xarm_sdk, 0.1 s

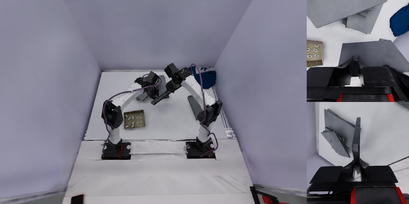R 354 -81 236, 39 -4 -92, -77 -57 -30, 13. L 341 12 179, 38 -25 -89, 43 -80 41, 15. Camera -167 40 969, 50 -1 -87, -1 -100 0
right.set_servo_cartesian([354.1, -81.3, 235.6, -161.7, -14.6, -58.3])
right.set_gripper_position(118)
left.set_servo_cartesian([341.1, 11.7, 179.0, 155.4, -11.2, 33.3])
left.set_gripper_position(143)

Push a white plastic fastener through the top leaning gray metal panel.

right.set_servo_cartesian([350.0, -85.1, 234.6, -163.1, -15.0, -58.0])
right.set_gripper_position(0)
left.set_servo_cartesian([345.7, 9.2, 181.6, 154.1, -11.4, 33.6])
left.set_gripper_position(0)
